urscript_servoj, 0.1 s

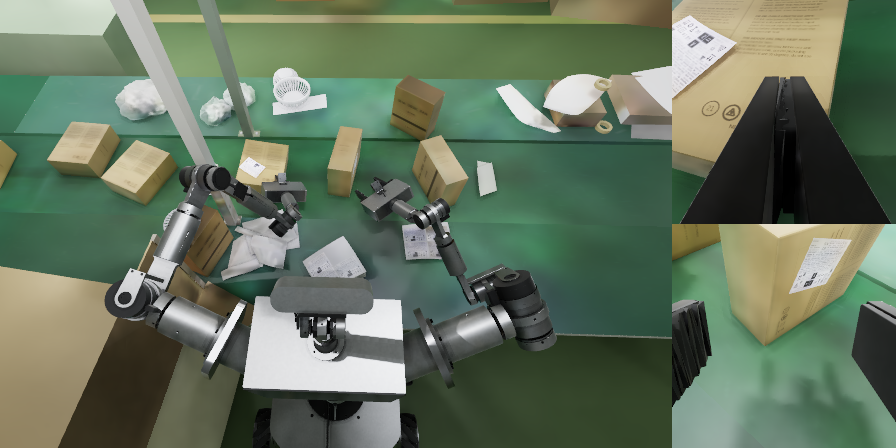R joints 128 -88 -93 -99 20 70 -5, 519 -103 178, 72 45 -52, 59 -79 13, 71. L joints -15 83 51 -88 -55 69 -132, 597 231 109, 79 35 -51, 23 -93 -28, 0. Camera -190 -36 1198, 48 3 -87, 4 -100 -2
servoj([2.2389, -1.5277, -1.6146, -1.7220, 0.3533, 1.2237, -0.0837]) # right
rq_move(4) # right
servoj([-0.2603, 1.4474, 0.8848, -1.5337, -0.9524, 1.2075, -2.3063]) # left
rq_move(255) # left

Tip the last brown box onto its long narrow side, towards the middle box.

servoj([-0.2578, 1.4467, 0.8834, -1.5354, -0.9501, 1.2051, -2.3077]) # left
